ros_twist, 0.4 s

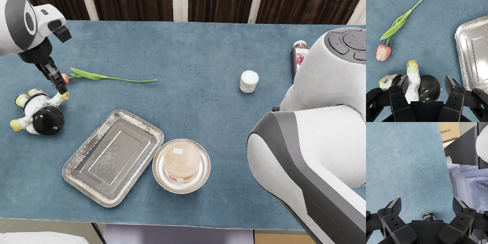R 269 -162 222, -1 0 -100, -99 16 1, 85. L 451 388 151, -3 -6 -100, -66 -75 7, 60. Camera 3 -3 811, 49 6 -87, 12 -99 0

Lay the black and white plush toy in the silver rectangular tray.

right_twist: {linear: {x: 0.003, y: 0.000, z: -0.002}, angular: {x: 0.00, y: 0.01, z: -0.01}}
right_gripper: {position: 0.085}
left_twist: {linear: {x: 0.010, y: 0.022, z: -0.048}, angular: {x: 0.04, y: -0.03, z: -0.02}}
left_gripper: {position: 0.060}
